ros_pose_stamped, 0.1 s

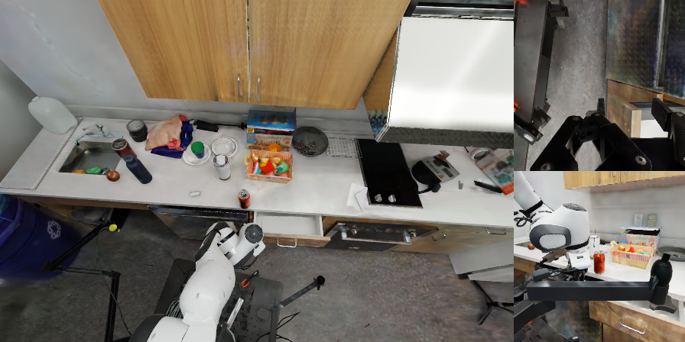R 434 76 224, 11 26 -96, 93 32 20, 60. Camera 188 -96 1340, 49 18 -85, 36 -93 1
pose: {position: {x: 0.4342, y: 0.0757, z: 0.2237}, orientation: {x: -0.567, y: -0.811, z: -0.142, w: 0.030}}
gripper: {position: 0.0605}

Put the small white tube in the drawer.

pose: {position: {x: 0.4590, y: 0.1234, z: 0.2417}, orientation: {x: -0.559, y: -0.818, z: -0.130, w: 0.035}}
